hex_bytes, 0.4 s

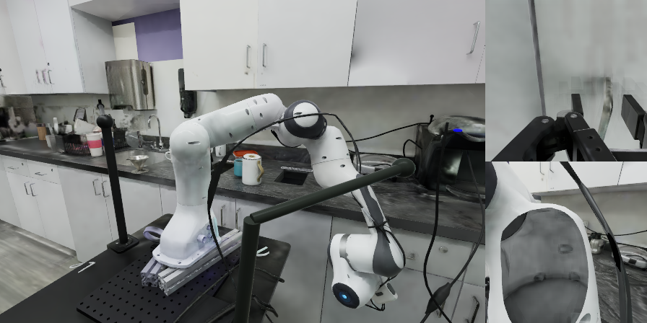R 516 525 693, 74 13 66, 6 -99 13, 41. Camera 389, 0 26 97, 100 0 0

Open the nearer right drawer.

7F87FA813800800800FEA
